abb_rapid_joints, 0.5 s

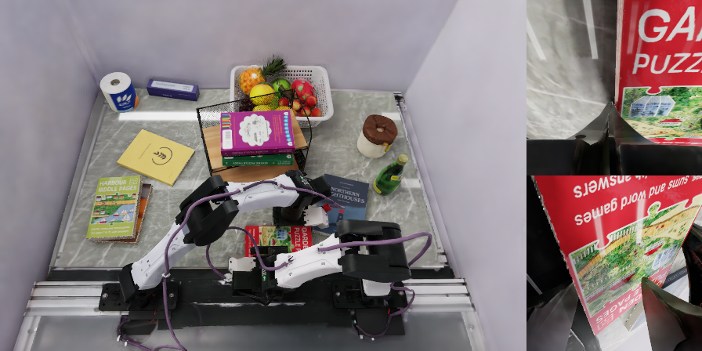R joints 89 103 48 -35 36 -3, 101 -69 18, 59 1 -81, 81 3 59, 65. L joints -64 138 110 -64 -1 26, 211 -67 13, 1 1 -100, -100 0 -1, 0. Camera -187 9 973, 51 -3 -86, -2 -100 3
T_ROB_R: MoveAbsJ [89.2,103.2,48.3,-35.4,35.7,-2.9], vmax, fine, tool0;
T_ROB_R: g_MoveTo 64.6;
T_ROB_L: MoveAbsJ [-64.0,137.8,110.3,-63.8,-0.8,26.5], vmax, fine, tool0;
T_ROB_L: g_MoveTo 0.0;

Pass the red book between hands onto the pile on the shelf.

T_ROB_R: MoveAbsJ [95.9,106.1,50.9,-43.9,49.9,10.0], vmax, fine, tool0;
T_ROB_R: g_MoveTo 64.2;
T_ROB_L: MoveAbsJ [-64.6,137.2,109.5,-63.8,0.2,25.7], vmax, fine, tool0;
